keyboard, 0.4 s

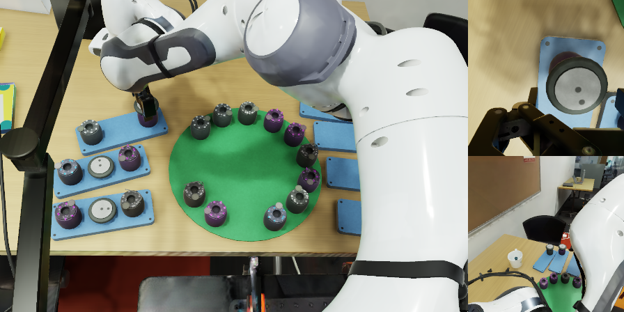R -158 799 640, 0 100 0, 45 0 -90, 82. Camera 877, 7 84 54, 100 -9 0

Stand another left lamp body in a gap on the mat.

> a52 r2 s22
